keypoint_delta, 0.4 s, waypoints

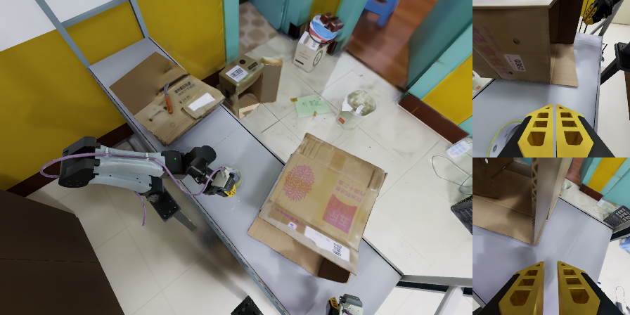R 307 807 -93, 26 65 71, 96 -13 -23, 13. L -15 785 243, 78 51 -37, -42 -1 -91, 0. Camera 914, 0 90 44, 100 0 0

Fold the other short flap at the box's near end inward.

R499500496502500500493502503 L500500500
